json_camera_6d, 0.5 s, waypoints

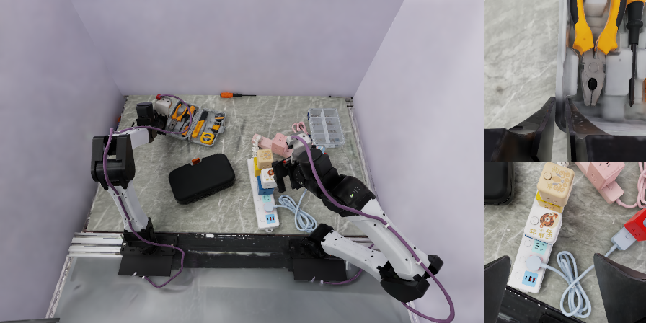R 145 31 804, -35 -34 87, 90 -39 21, 88. L -355 -165 1155, 9 -40 91, 94 32 5, 10. Camera 976, 0 -50 -87
{"right": {"position": [0.145, 0.031, 0.804], "rotation": [-0.266, -0.857, -0.442, 0.897, -0.388, 0.212], "gripper": 0.088}, "left": {"position": [-0.355, -0.165, 1.155], "rotation": [0.315, -0.858, -0.406, 0.945, 0.325, 0.046], "gripper": 0.010}}

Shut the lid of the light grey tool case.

{"right": {"position": [0.145, 0.031, 0.804], "rotation": [-0.265, -0.857, -0.442, 0.898, -0.386, 0.211], "gripper": 0.088}, "left": {"position": [-0.423, -0.209, 1.184], "rotation": [0.421, -0.768, -0.482, 0.862, 0.504, -0.050], "gripper": 0.000}}
